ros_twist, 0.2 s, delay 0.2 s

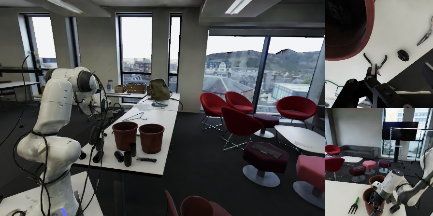R 397 600 220, 27 40 -88, -94 29 -16, 72. Camera 38 -740 735, 56 78 -28, 82 -57 3

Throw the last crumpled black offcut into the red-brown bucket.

twist: {linear: {x: -0.016, y: 0.115, z: -0.096}, angular: {x: 0.07, y: -0.04, z: -0.10}}
gripper: {position: 0.071}
